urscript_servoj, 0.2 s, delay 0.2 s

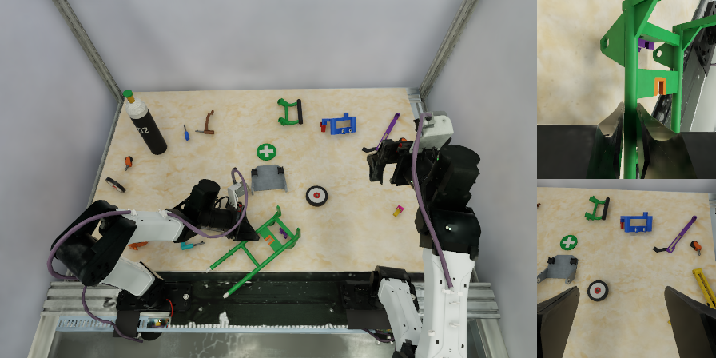R joints -8 41 63 -41 -18 -1, 249 -292 328, 93 18 -32, 15 -98 -11, 88. L joints -36 86 24 23 41 -24, 167 29 46, 7 -88 -47, -57 -43 71, 12. Camera -158 -46 946, 49 4 -87, 1 -100 -4
servoj([-0.1310, 0.7168, 1.0964, -0.7149, -0.3172, -0.0127]) # right
rq_move(0) # right
servoj([-0.6368, 1.4967, 0.4121, 0.3951, 0.7214, -0.4148]) # left
rq_move(221) # left

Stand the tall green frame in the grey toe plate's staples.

servoj([-0.6345, 1.3837, 0.4696, 0.2495, 0.7319, -0.4209]) # left
rq_move(255) # left
